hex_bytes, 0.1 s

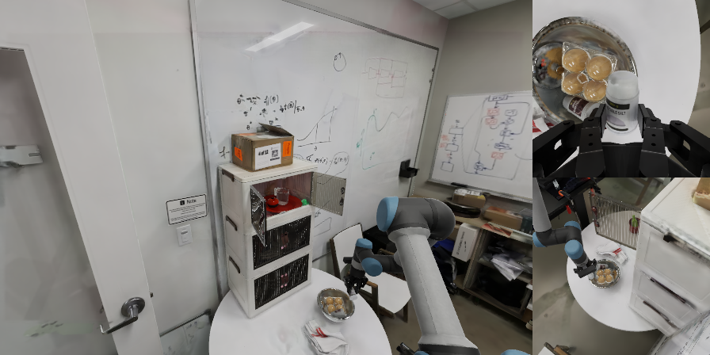R 459 943 908, -11 99 -6, 98 12 14, 35. Camera 1107, 0 31 95, 100 1 0

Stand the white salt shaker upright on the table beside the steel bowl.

800800800800800800FFA
